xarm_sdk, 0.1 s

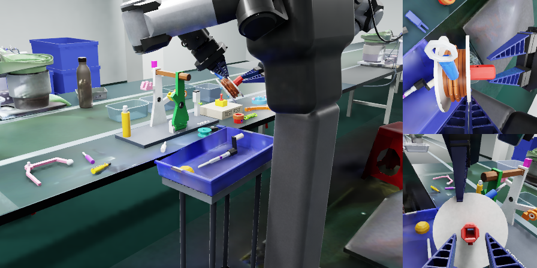R 231 -80 216, 53 83 -16, 85 -51 13, 37. L 253 -13 233, -25 -60 -76, -47 -61 64, 4. Camera -569 1004 473, 64 -69 -33, -73 -68 1
right.set_servo_cartesian([231.2, -79.8, 216.0, 142.5, -78.1, 95.9])
right.set_gripper_position(306)
left.set_servo_cartesian([253.4, -13.1, 233.2, 139.7, -7.5, -31.3])
left.set_gripper_position(32)

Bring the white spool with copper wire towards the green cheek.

right.set_servo_cartesian([227.5, -84.9, 215.7, 143.8, -78.0, 94.6])
left.set_servo_cartesian([253.4, -13.1, 233.2, 139.8, -7.5, -31.2])
left.set_gripper_position(0)
